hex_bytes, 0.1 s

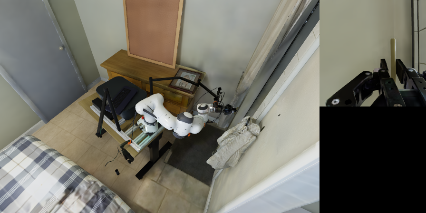R 679 1018 911, 84 -34 -43, -46 0 -89, 20. Camera 1281, 0 73 68, 100 0 0

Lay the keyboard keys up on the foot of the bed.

8008008008047FA7F450C
